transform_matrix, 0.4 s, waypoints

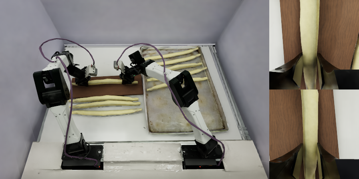R 424 111 41, 4 77 -63, 100 -2 3, 28. L 413 333 39, 9 -54 -84, -99 -14 -2, 27. Camera -109 45 859, 50 -1 -87, -1 -100 1
right matrix: -0.007 0.999 0.036 0.424 0.635 -0.023 0.772 0.111 0.773 0.029 -0.634 0.041; gripper: 0.028
left matrix: 0.105 -0.990 0.093 0.413 -0.832 -0.138 -0.537 0.333 0.544 -0.021 -0.839 0.039; gripper: 0.027

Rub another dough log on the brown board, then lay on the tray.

right matrix: 0.011 1.000 0.016 0.446 0.647 -0.019 0.762 0.109 0.762 0.002 -0.647 0.039; gripper: 0.012
left matrix: 0.115 -0.990 0.079 0.437 -0.832 -0.140 -0.537 0.330 0.542 -0.004 -0.840 0.038; gripper: 0.012
